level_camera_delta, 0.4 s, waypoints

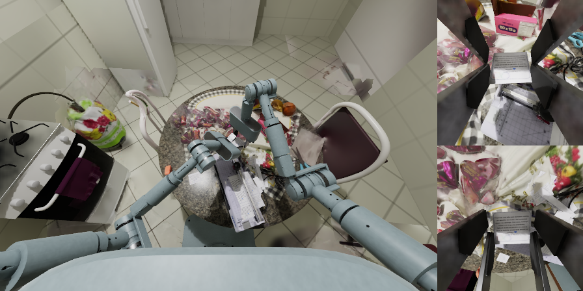R 113 642 399, 3 100 2, 64 0 -77, 73. L 85 645 374, 53 72 45, 66 -3 -75, 60. Base. Head 0 60. Camera 792, 0 87 50, 100 0 0

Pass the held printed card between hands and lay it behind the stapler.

R504481500500500500498 L500500500500500500497 B500500500 E500499
